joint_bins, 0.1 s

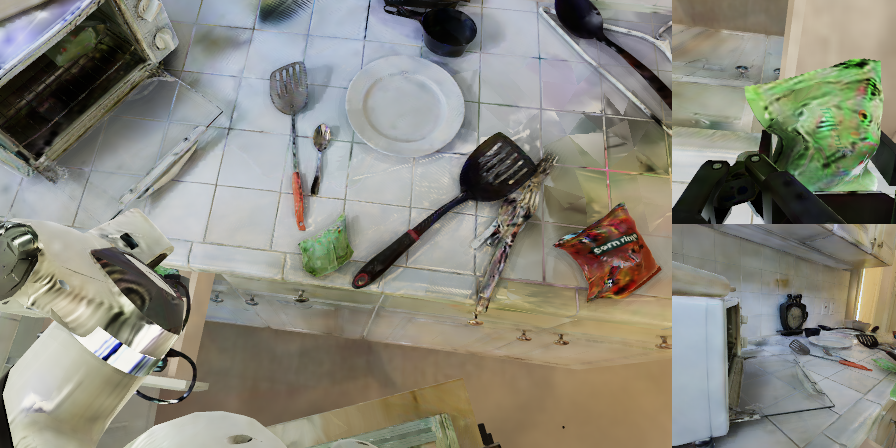R joints 39 -27 -13 -157 -16 136 54, 359 172 49, 14 -2 -99, 23 97 1, 71. Camera 150 -62 755, 33 -8 -94, -23 -97 0

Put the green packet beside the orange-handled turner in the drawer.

130 131 132 130 129 128 135 92
